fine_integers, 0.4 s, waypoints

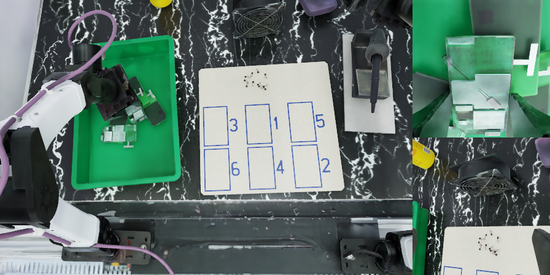R 418 -190 331, 87 33 -38, 11 -86 -49, 88. L 338 284 31, 37 -9 -92, 42 -87 25, 43. Camera 3 11 850, 29 9 -95, 4 -100 -8
41845,-19028,33071,-22510,2264,-13613,8800,33836,28444,3104,28349,7001,5154,4321

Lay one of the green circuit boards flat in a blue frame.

41847,-19027,33095,-22505,2261,-13621,8800,32575,25455,11467,28606,5730,6158,2938
